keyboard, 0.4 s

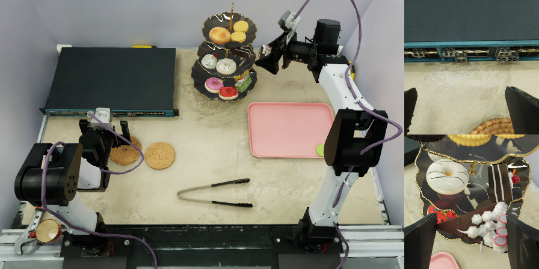R 203 728 673, -82 27 50, 51 -3 86, 66. L -291 900 512, 0 23 97, 100 3 -1, 88. Camera 954, 1 88 47, 100 -1 0

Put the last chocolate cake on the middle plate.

R> a24 f8 w12 x10
